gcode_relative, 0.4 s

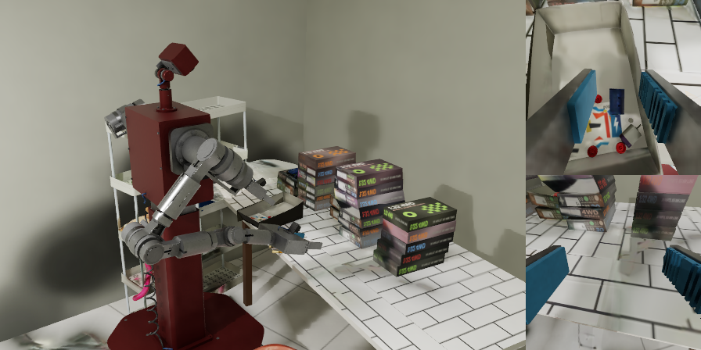R 288 -385 135, 94 1 -35, 1 -100 1, 74. L 420 9 109, 72 -10 -68, -14 -99 0, 34. Camera -668 -1443 879, 55 76 -34, 81 -59 0

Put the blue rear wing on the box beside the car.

T2 G91 G1 X13.8 Y-8.6 Z-73.0 A-1.1 B-3.1 C0.2 S34.2
